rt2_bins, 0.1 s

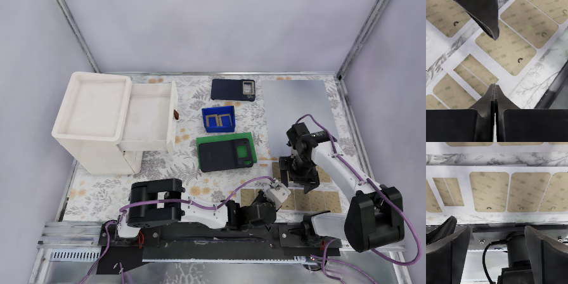R 143 -259 80, -2 -1 -100, -3 -100 1, 67. L 101 -185 43, 55 -69 -47, -78 -63 2, 0. Camera -182 7 951, 51 2 -86, 1 -100 -1

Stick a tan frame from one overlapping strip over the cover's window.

0 127 129 125 128 129 128 63 127 127 126 128 126 126 255
